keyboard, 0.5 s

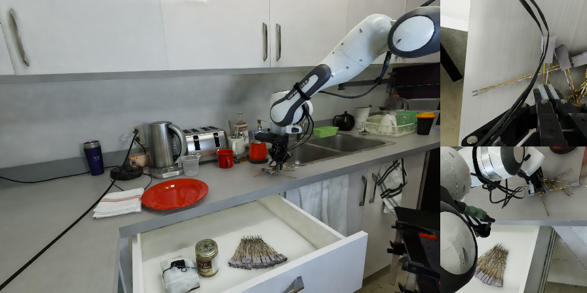R 251 354 925, -1 100 1, -55 -1 84, 4. Camera 383, -2 24 97, 100 7 0

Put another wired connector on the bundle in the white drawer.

> r22 x4
